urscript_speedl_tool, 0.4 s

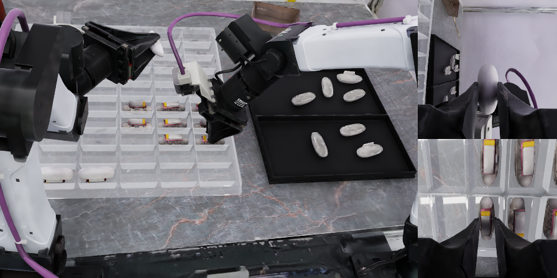R 110 675 568, -54 84 -8, -14 1 99, 20. L -21 532 640, 51 2 86, 0 -100 2, 22. Camera 713, 12 77 63, 99 -16 0

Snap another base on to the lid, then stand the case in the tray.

speedl(in_tool([0.000, 0.001, 0.001, 0.00, 0.00, 0.00]), a=5) # right
rq_move(200) # right
speedl(in_tool([0.000, 0.000, 0.000, 0.00, 0.00, 0.00]), a=5) # left
rq_move(255) # left
